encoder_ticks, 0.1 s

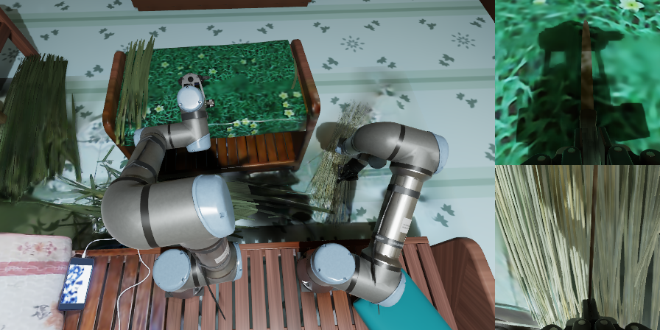R joints -113 -154 -89 -55 109 -7, 472 -486 -271, -28 48 -83, -41 -84 -34, 2. L joints -82 -95 -119 -21 90 -1, 610 186 205, 57 7 -82, 14 -99 1, 18. Camera -110 14 1075, 46 -1 -89, -4 -100 -1
764,293,1040,1417,3291,1971,2,1111,965,691,1815,3073,2041,18

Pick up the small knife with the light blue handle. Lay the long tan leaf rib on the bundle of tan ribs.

763,290,1044,1418,3290,1970,0,1111,964,691,1815,3073,2041,0
